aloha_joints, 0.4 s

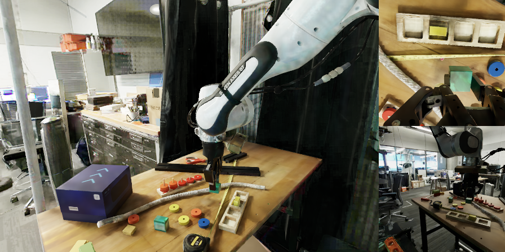R joints -10 4 7 -134 0 136 -25, 505 -24 93, -3 -1 -100, -38 93 1, 32. Camera 93 461 471, 71 -65 -25, -68 -73 -5
[-0.174, 0.073, 0.126, -2.334, -0.001, 2.379, -0.435, 0.40]

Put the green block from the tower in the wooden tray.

[-0.243, 0.027, 0.063, -2.430, 0.022, 2.466, -0.563, 0.00]
